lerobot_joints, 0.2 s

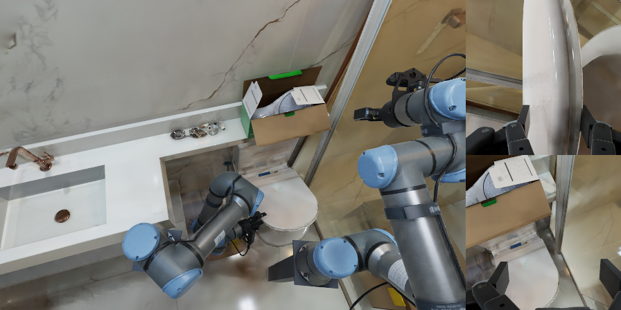R joints -73 -54 -111 -76 81 15, 375 -376 447, 50 -2 -86, -2 -100 1, 87. L joints -124 -202 -98 99 68 70, 247 -148 -315, 49 -80 -34, -55 2 -83, 50. Camera -113 24 1046, 48 2 -88, 8 -100 2
{"right_j1.pos": -73.1, "right_j2.pos": -53.6, "right_j3.pos": -111.1, "right_j4.pos": -76.4, "right_j5.pos": 80.8, "right_j6.pos": 14.6, "right_grip.pos": 99, "left_j1.pos": -124.5, "left_j2.pos": -202.3, "left_j3.pos": -98.3, "left_j4.pos": 99.1, "left_j5.pos": 67.9, "left_j6.pos": 70.2, "left_grip.pos": 57}

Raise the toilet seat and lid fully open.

{"right_j1.pos": -73.1, "right_j2.pos": -53.6, "right_j3.pos": -111.1, "right_j4.pos": -76.4, "right_j5.pos": 80.8, "right_j6.pos": 14.6, "right_grip.pos": 99, "left_j1.pos": -118.6, "left_j2.pos": -197.7, "left_j3.pos": -104.6, "left_j4.pos": 100.6, "left_j5.pos": 61.5, "left_j6.pos": 65.3, "left_grip.pos": 57}
